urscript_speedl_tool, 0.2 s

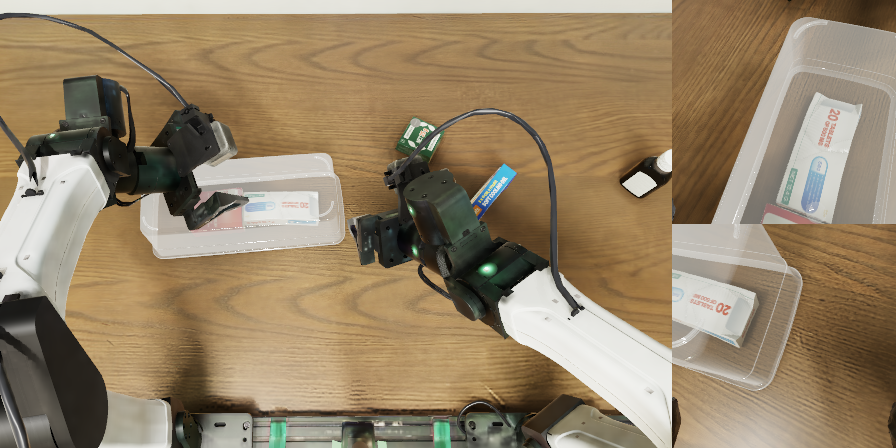R 67 668 240, -43 73 53, 89 26 36, 88. L -153 635 298, 67 67 32, 39 5 -92, 94. Camera 787, 0 95 33, 100 0 0

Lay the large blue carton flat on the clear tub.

speedl(in_tool([0.011, 0.027, -0.017, -0.08, -0.12, 0.22]), a=5) # right
rq_move(33) # right
speedl(in_tool([0.043, 0.008, 0.075, 0.08, -0.11, -0.11]), a=5) # left
rq_move(1) # left
